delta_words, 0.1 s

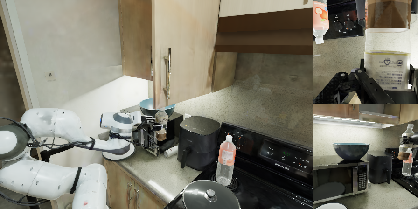R 31 436 904, 86 26 44, -44 -8 90, 57. Camera 858, 0 33 94, 100 0 0

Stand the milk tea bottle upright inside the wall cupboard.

R left 27 up 75 away 7 tipaway 1 ccw 11 close 40
